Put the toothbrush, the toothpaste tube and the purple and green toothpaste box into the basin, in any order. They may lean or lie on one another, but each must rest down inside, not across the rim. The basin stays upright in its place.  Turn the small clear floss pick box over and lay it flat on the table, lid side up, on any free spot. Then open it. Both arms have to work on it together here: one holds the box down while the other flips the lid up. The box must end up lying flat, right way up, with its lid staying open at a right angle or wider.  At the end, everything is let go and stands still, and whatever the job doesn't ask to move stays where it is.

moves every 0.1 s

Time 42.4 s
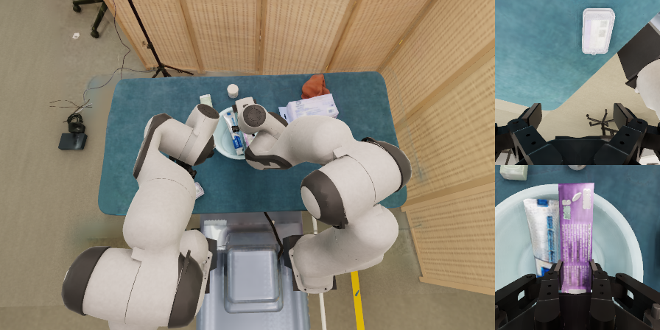C571 R497758378492593535596498529029e552629286 L431737319453582467556500417085e453622238

R493520502501499503490
R493511504502499503490
R494509503
R495508502
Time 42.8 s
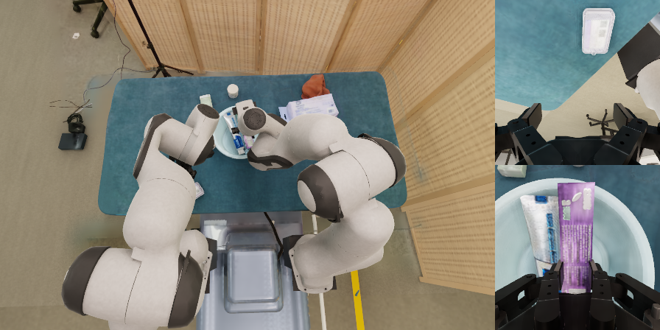C571 R496761379491593536596499529029e551630288 L431737319453582467556500417085e453622238

R495507501
R496506501500500502518
R496506501500500502518
R496506501500499502518
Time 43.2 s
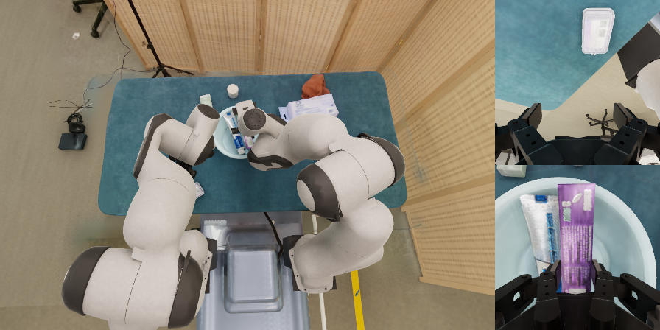C571 R496762379490593535596499529041e550631289 L431737319453582467556499417085e453622238

R496505501500499502510
R497491497
R500477492
R504466490494505502538
